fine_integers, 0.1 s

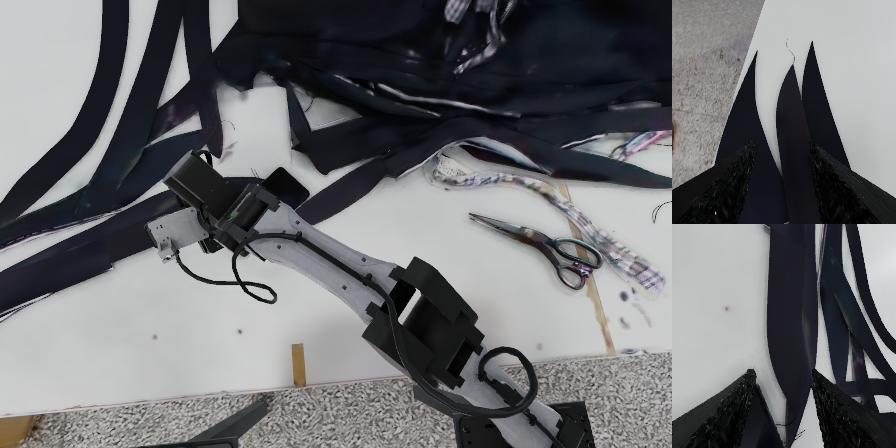R 394 220 47, 28 53 -80, 82 30 49, 57. L 185 832 65, 4 66 -75, 98 13 16, 56. Camera 146 9 750, 29 -3 -96, -9 -100 1
39450,21987,4723,-15478,-25011,-9835,5720,18476,83232,6527,-16589,-20089,-7936,5641

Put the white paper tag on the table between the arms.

39841,20256,7620,-16048,-24556,-9936,5783,20906,79875,8737,-18466,-18490,-8931,5700
